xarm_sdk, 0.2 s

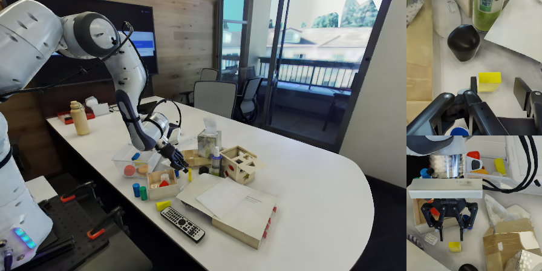R 615 -1 77, 43 -49 -76, -75 -66 0, 48. Camera 35 -595 647, 70 58 -43, 64 -77 -1
arm.set_servo_cartesian([615.3, -1.1, 76.8, 180.0, -40.6, -48.6])
arm.set_gripper_position(463)

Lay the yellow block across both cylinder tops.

arm.set_servo_cartesian([616.9, 3.0, 76.7, 180.0, -39.9, -47.0])
arm.set_gripper_position(461)
